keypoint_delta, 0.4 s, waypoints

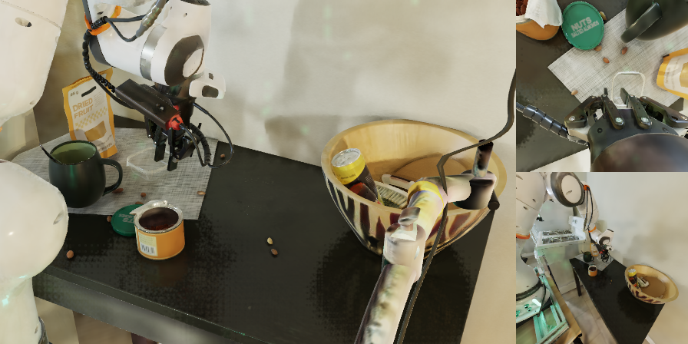R -183 712 1148, -20 98 3, -74 -17 65, 35. Camera 761, 0 54 84, 100 0 0

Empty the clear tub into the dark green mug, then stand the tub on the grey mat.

R507412499537510467459490537
